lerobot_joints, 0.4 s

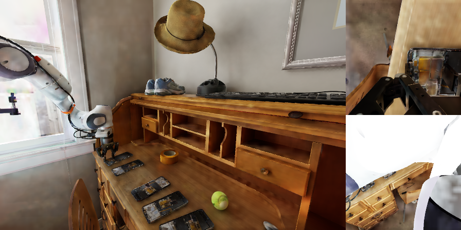R joints 22 44 -6 -98 6 142 104, 641 189 195, -1 -1 -100, 100 -1 -1, 46. Camera 232 -642 638, 78 60 -19, 61 -79 0
{"j1.pos": 22.2, "j2.pos": 44.2, "j3.pos": -6.0, "j4.pos": -97.8, "j5.pos": 5.6, "j6.pos": 142.2, "j7.pos": 103.8, "grip.pos": 54}

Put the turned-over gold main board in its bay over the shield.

{"j1.pos": 22.0, "j2.pos": 44.5, "j3.pos": -5.8, "j4.pos": -97.5, "j5.pos": 6.2, "j6.pos": 143.2, "j7.pos": 104.3, "grip.pos": 6}
